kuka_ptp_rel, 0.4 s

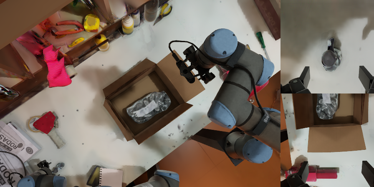R joints -66 -85 -86 -99 90 -65, 466 -197 514, 0 0 -100, 100 -3 0, 84. L joints -39 -127 -101 -42 90 -41, 488 659 75, -1 0 -100, 100 3 -1, 78. Camera 430 92 1373, 10 -7 -99, -59 -81 0

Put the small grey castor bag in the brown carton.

R: GRIP(84.6)
L: PTP_REL {A1 0.10, A2 -2.10, A3 -0.60, A4 2.72, A5 0.00, A6 1.34}
L: GRIP(79.2)
